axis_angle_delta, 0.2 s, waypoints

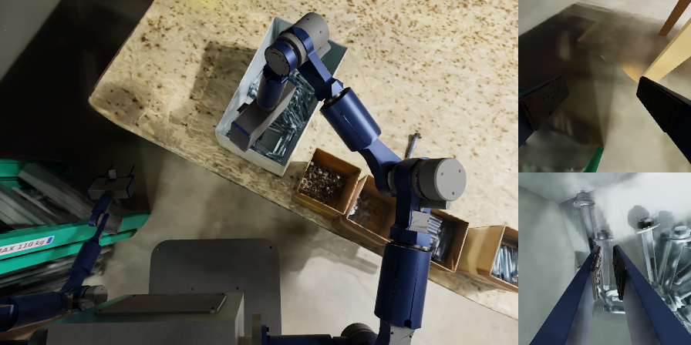R 509 -171 26, -6 14 -99, 76 -64 -14, 13. L 575 393 -522, 76 2 -66, 1 -100 -2, 86. Base. Camera 259 -178 735, 22 0 -97, -2 -100 0

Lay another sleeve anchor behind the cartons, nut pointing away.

right position: 0.4 -0.2 -0.2; rotation: -0.25 -0.96 -0.08 0.6; gripper: 1.4
left position: 0.0 0.0 0.0; rotation: -0.71 -0.34 0.62 0.1
base: 0.0 0.0 0.1
